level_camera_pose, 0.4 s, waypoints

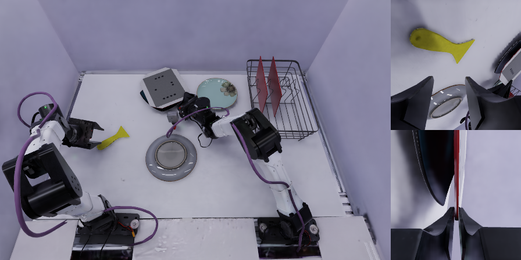R -37 799 670, -64 23 74, -16 -97 16, 4. L -368 765 441, 10 87 48, 17 -49 86, 44. Camera 855, 1 85 52, 100 -1 0
R491700417436523574484403516004 L408691360510587548517451586044

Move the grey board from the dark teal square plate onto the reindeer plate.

R493690415435514575490401511000
